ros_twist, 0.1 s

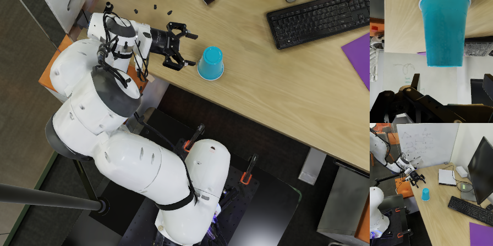R 223 -403 902, -83 -38 -40, 42 -91 0, 88. Camera -2 66 2156, 11 -19 -98, -87 -49 0

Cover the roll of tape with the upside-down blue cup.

twist: {linear: {x: 0.000, y: 0.000, z: 0.000}, angular: {x: 0.00, y: 0.00, z: 0.00}}
gripper: {position: 0.088}
